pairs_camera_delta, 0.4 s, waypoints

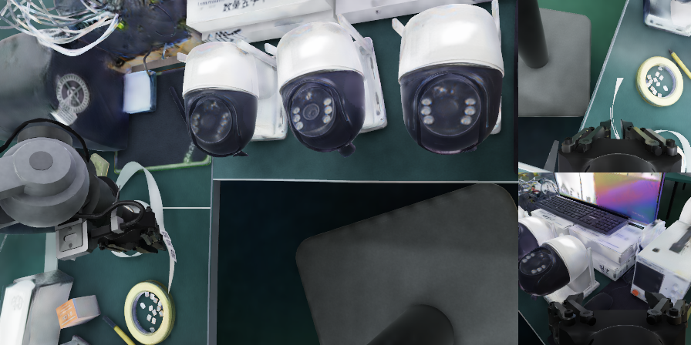R 354 -100 388, -17 -55 82, 67 -67 -31, 89. L -164 124 759, 28 42 86, -94 30 16, 16. Camera 693, -49 -6 -87

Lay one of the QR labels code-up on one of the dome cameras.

L: position x=+11 y=-2 z=-2 rotation rx=-2.1 ry=-1.2 rz=-1.4 grip=-1
